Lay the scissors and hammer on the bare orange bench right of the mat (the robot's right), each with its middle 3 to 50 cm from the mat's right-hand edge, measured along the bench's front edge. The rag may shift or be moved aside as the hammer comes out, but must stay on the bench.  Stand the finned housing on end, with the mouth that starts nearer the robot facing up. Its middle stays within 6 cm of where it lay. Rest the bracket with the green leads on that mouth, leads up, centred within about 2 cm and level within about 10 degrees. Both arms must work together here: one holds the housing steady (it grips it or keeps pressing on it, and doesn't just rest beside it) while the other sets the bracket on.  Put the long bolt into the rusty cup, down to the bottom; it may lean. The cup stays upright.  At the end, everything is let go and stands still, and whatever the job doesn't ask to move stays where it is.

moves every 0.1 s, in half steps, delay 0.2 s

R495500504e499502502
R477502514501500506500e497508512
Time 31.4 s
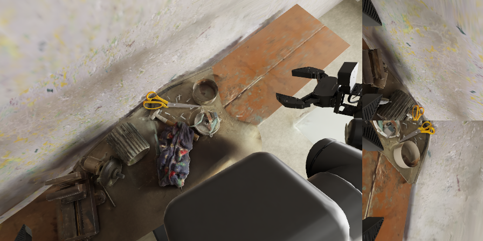C572 R589661339435557550560498580108e620638221 L399634231493559581599497510108e460636140

R451504528501500513500e494518525
R423508539500500519500e491526537
R398508549498500522500e485532550
R375508551497498524500e480536561
R355506550495496523500e477538571
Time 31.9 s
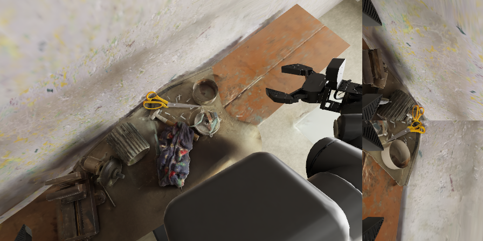C572 R579662346431551551562504579108e618642227 L399634231493559581599497510108e460636140

R336508543492494524500e474536578
R319508532490490520500e470534585
R311512515488488511500e466530592
R308510497488484504500e464522595
R312514476489482498500e464516595
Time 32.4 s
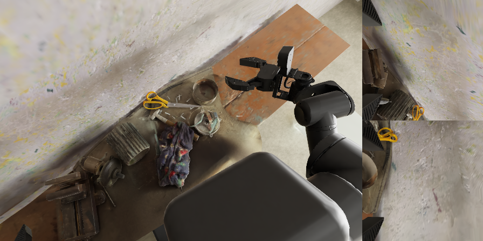C572 R541665356422542546558520579108e612650245 L399634231493559581599497510108e460636140

R324522460492480490500e464508595
R341532445493478481500e462502594
R367538437498478473500e462494594
R394542436504478467500e466488587
R424550438508478465500e469484582
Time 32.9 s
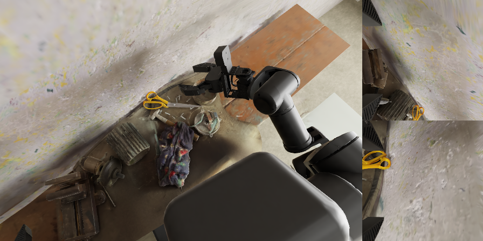C572 R499673348421553531549523584108e603653267 L399634231493559581599497510108e460636140

R450552445512480463500e473480573
R476554456516482460500e476478568
R493548470519484462500e482476559
R507542481520486465500e485476550
R516536489518488471500e489478540
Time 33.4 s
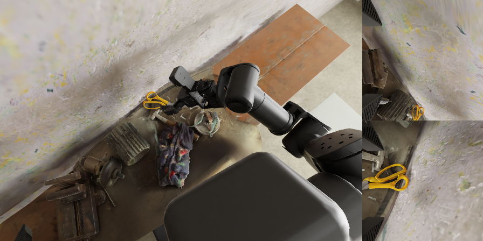C572 R486686335438574526539500592108e596649286 L399634231493559581599497510108e460636140

R518528497515492476500e493482533
R519522500512494481500e494486525
R511510502509496489500e495490516
R505504503505498496500e498496506
hold
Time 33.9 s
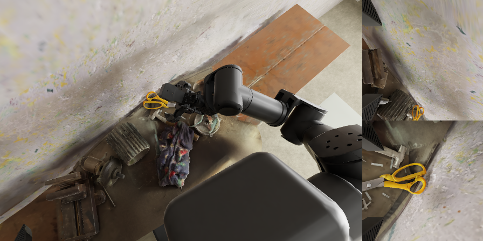C572 R489694333452582532530481594108e594644294 L399634231493559581599497510108e460636140

hold
hold
hold
R500506500497502493460
R499512502496504488460
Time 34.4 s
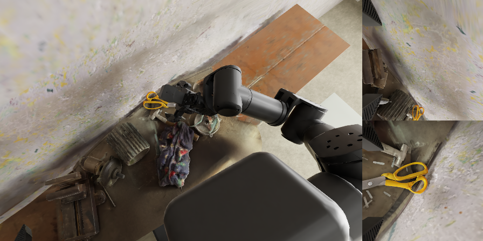C572 R490694333453582533529479593108e593644295 L399634231493559581599497510108e460636140

R491514504495504482460
R492518505493504477460e433474546
R490518505492506476470
R497520517493508474481
R493520512492506476491
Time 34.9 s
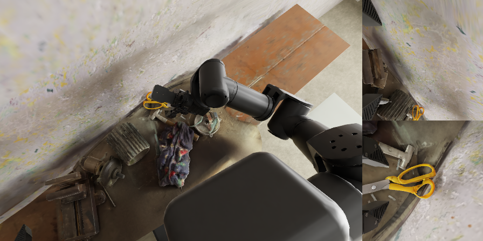C572 R490699333467590530529479594058e582642299 L399634231493559581599497510108e460636140

R495520508493504477500
R495518508496502481500
R496518507497502486500
R496514507498502492500e480472520
R496514502e492472524
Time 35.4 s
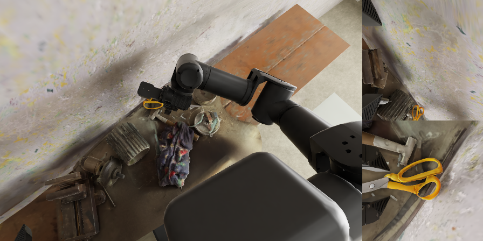C572 R489704335486596525529480594045e568634307 L399634231493559581599497510108e460636140

R501512510
R502514508
R500508504501500498460
R502504501501500498460e498488511
R500500500501500498464e501488510
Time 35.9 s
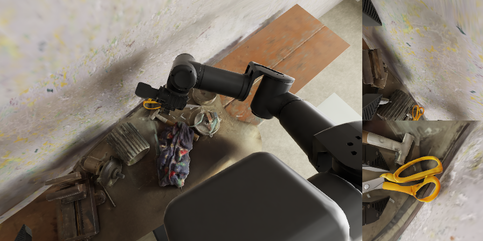C572 R489707336489596524529480594041e566630311 L399634231493559581599497510108e460636140

R502500504501500498474
R502500504500500500474
R502500504500500500474
hold
hold
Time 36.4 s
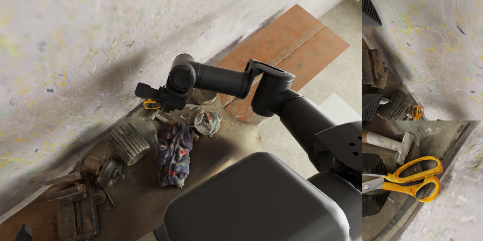C572 R488708336489596524529479594027e566629312 L399634231493559581599497510108e460636140

R499498502
R497494501
R493488500500504500490
R485482498e489474517
R482476495e492466524
R489470507
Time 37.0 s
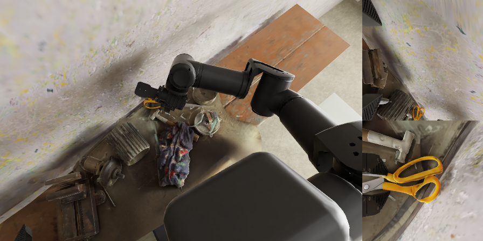C572 R488707335490597524530480593027e565628312 L399634231493559581599497510108e460636140

R492468509
R491464506
R490460505e504464524
R490470505e506462525
R495470511503496502490
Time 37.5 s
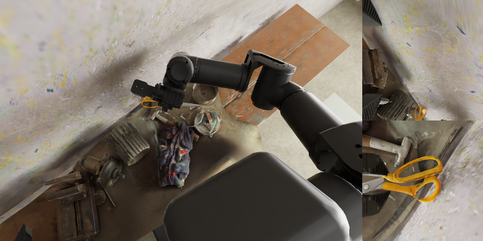C572 R487701334491597524530480593027e564623315 L399634231493559581599497510108e460636140

R496468507
R494462506502496504490
R493472503e507470516
R497472501500494504490e514466519
R503468502502490504490
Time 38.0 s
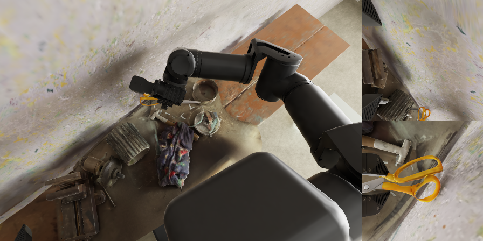C572 R487695335489597524529480594027e566617319 L399634231493559581599497510108e460636140

R506466499502490504490
R500480493500492504490
R502478494500490504490e519472514
R507474493500484504490e529464518
R512468496501482506490
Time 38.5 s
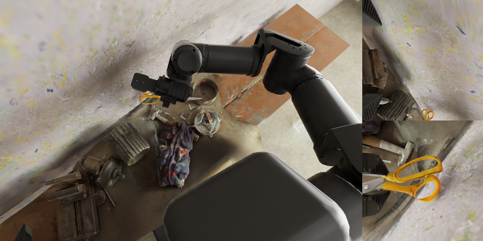C572 R488689335485596524523480595027e570612322 L399634231493559581599497510108e460636140

R507478497501488506490
R507480493501486506490
R509478489500482507490e536468511
R514474490500480507490e542462512
R511478498502486504490
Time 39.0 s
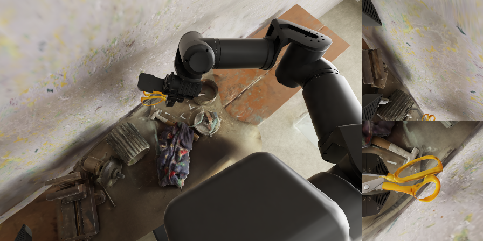C572 R491684333478595521511481598027e577607324 L399634231493559581599497510108e460636140

R509480494500486504490
R511478490498482506490
R514470492502480508490e545466504
R509478494501486506490e528466504
R510480495502486504490
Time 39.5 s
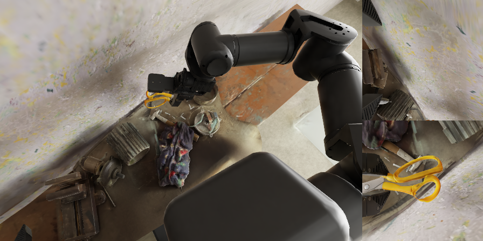C572 R494679332470594517498481598027e586601326 L399634231493559581599497510108e460636140

R510478492501482506490
R514472490500480507490
R510482492500486504490
R510482492500486504490
R512478489501482506490
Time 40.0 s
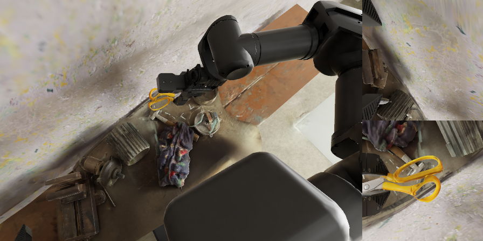C572 R497675331464592513485480597027e595595325 L399634231493559581599497510108e460636140

R515472491503480507490
R510482492500486504490
R505492496
R500498496
R497496493
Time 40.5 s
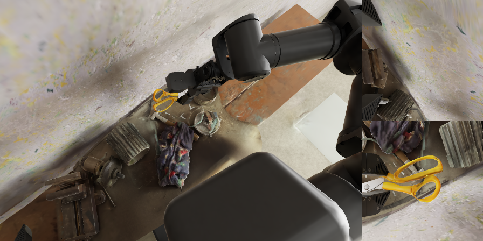C572 R500670329459591509474479594027e603591324 L399634231493559581599497510108e460636140

R498496496
R498496496
R497498498
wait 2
R508504510498504499490e503498499
R537518542495514492490e514490497
R581538589492530486490e530478490
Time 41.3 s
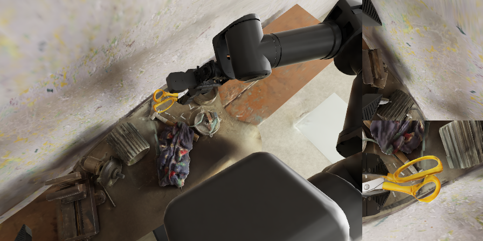C572 R500670329459591508474480594027e605591323 L399634231493559581599497510108e460636140

R626548629487546483490e546470484
R668550651485558483490e558466475
R702546660482568487490e565468468
R729542654482574491490e568476463
R744536635486576496490e568484456
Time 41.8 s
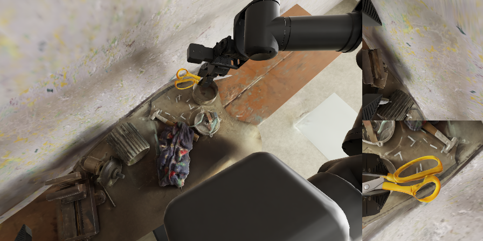C572 R527680354472596509505492600027e613586320 L399634231493559581599497510108e460636140

R743532606488574500490e565492453
R727528572488566504490e557502455
R695524547491556506490e546508461
R649522526495544504490e535508467
R591514510498526503490e520506480
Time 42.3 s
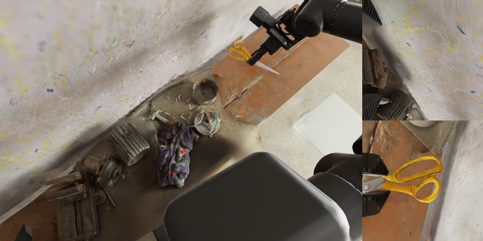C572 R583688381479597511561504579027e628583310 L399634231493559581599497510108e460636140

R537506502499510502490e508502491
R509502501
hold
hold
hold
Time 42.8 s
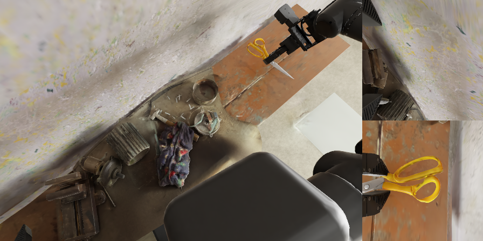C572 R598691383479597513572507569027e632584306 L399634231493559581599497510108e460636140

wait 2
R500512500496500500490
R499522502492500497490
R499530502490498496490
R500532500490498496490
R503532499492500495490
R503522499493500496490
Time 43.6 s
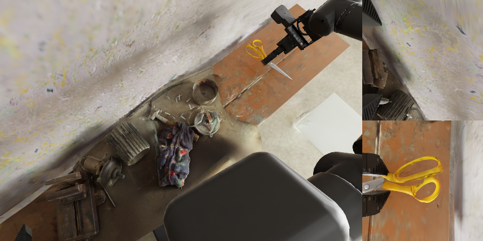C572 R598694384479597508572510569027e627583311 L399634231493559581599497510108e460636140

R500522500492498497490
R502528501490500496490
R502534501492500495490
R503524499493498496490
R504524498494498498490
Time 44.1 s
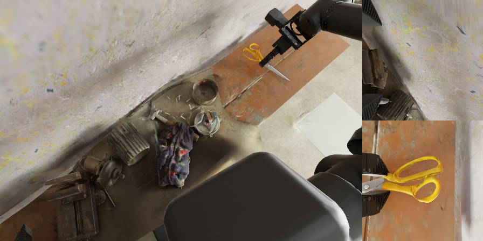C572 R597701385482598502572512568027e618585317 L399634231493559581599497510108e460636140

R502528501494500498490
R504524498495500497490
R502520497
R501518498
R501512498498500499518
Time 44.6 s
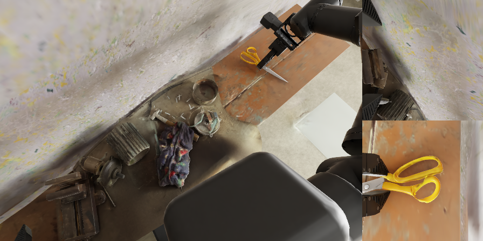C572 R597706385484599497572514568027e611588321 L399634231493559581599497510108e460636140

R501504498500500500518
R501502498500500500516
R502502497499500502508
hold
hold
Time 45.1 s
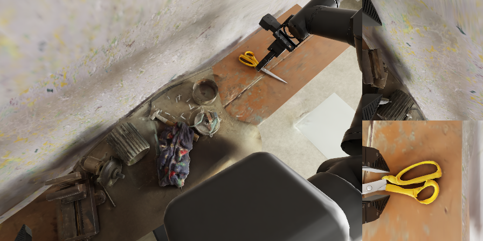C572 R597708385484599497572514568042e610589321 L399634231493559581599497510108e460636140

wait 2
R501490498
R501478498
R497470501
R497468501
R498468499503498499500
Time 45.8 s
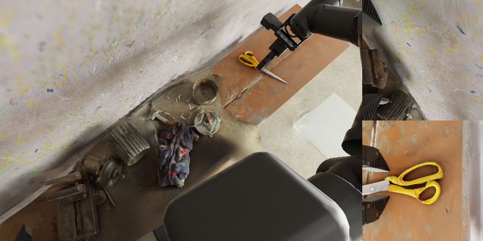C572 R598706384484599496572514568044e612588320 L399634231493559581599497510108e460636140

R498480499
R498484492503494502500
R502482482506490502500
R505480477508488503500
R497486486505492503500
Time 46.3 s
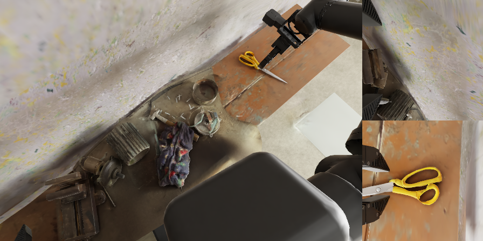C572 R598700383485599498570512571044e617584318 L399634231493559581599497510108e460636140

R497486486506492502500
R500484481507488500500
R502482475508488503500
R498488485505492503500
R498488485505492503500
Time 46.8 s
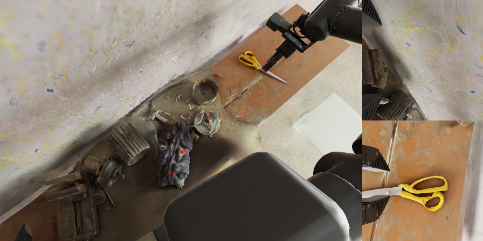C572 R600697378485599503562508578044e627583310 L399634231493559581599497510108e460636140

R501484479506488502500
R500482474508488503500
R495486485505492503500
R494486487505492503500
R499484483508488503500
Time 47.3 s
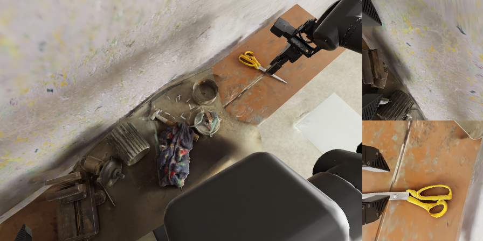C572 R601694373484598506555504583044e637587301 L399634231493559581599497510108e460636140

R500482474508486503500
R496486483505492503500
R493494496
hold
hold
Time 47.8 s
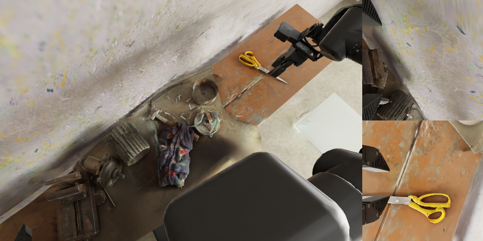C572 R602691369482598510548500588044e642592292 L399634231493559581599497510108e460636140

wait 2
R490498501502498501500e499498502
R466494509503494502500e493492512
R429488519508486505500e486484526
R389482527514478509500e475474539
R356480523517474511500e465468551
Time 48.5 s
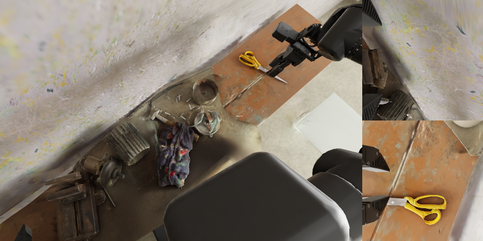C572 R597690371480597511546499589044e641591294 L399634231493559581599497510108e460636140

R325478511515474514500e454466558
R301478493514474519500e442464565
R287476477515476521500e431462568
R279478453511478524500e420464568
R280484430504484524500e408470567
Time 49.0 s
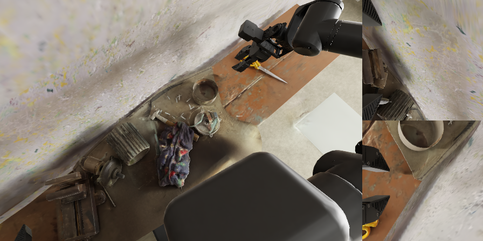C572 R556684374464591520529491595044e630583307 L399634231493559581599497510108e460636140

R293492408501490522500e397476563
R311498395497498519500e392482555
R337510383492504516500e387488547
R365520380489510510500e384496538
R398530381489514502500e386502527
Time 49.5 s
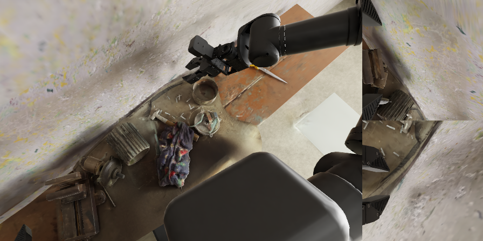C572 R503680356444580521526493596044e606577322 L399634231493559581599497510108e460636140

R423536385489516498500e391506519
R450542395490518494500e398510511
R473544405490518489500e408512503
R488542417491516487500e420512499
R499534431494512487500e436510497
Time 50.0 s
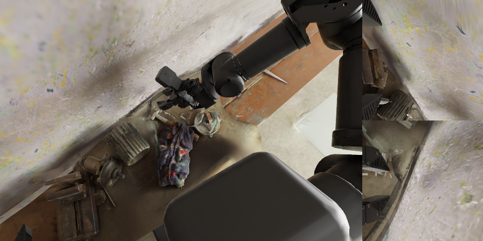C572 R482687331448582524542501591044e580577328 L399634231493559581599497510108e460636140

R506526449498508489500e453508496
R503516469499504494500e472506496
R502508485e489502498
R502502494
hold
